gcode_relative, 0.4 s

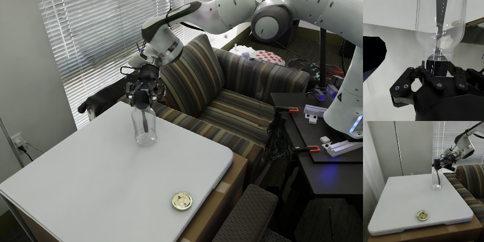R 729 -7 194, 9 98 -17, -100 10 0, 63. Camera 594 775 760, 0 -77 -63, -100 0 0

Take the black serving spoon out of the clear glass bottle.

G91 G1 X0.2 Y-0.2 Z0.3 A0.3 B0.1 C0.0 S13.5
